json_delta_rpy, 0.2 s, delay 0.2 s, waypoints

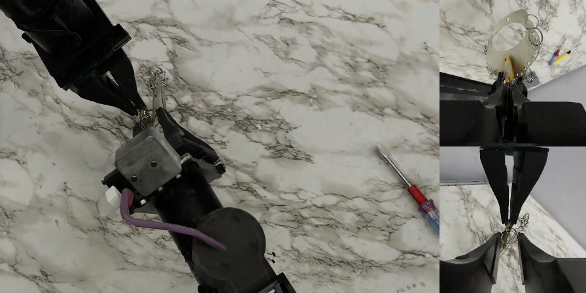R 350 159 185, 61 79 5, 72 -58 38, 23. L 363 188 204, 11 -33 -94, 80 -53 28, 2. Camera 134 -4 755, 36 14 -92, 37 -93 0

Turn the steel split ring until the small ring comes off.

{"right": {"position": {"x": 1.1, "y": 3.3, "z": -4.5}, "rotation": {"roll": 0.2, "pitch": 0.0, "yaw": -0.7}, "grip": 0.16}, "left": {"position": {"x": 2.9, "y": -0.6, "z": 0.9}, "rotation": {"roll": 0.7, "pitch": -1.1, "yaw": -0.1}, "grip": 0.00}}
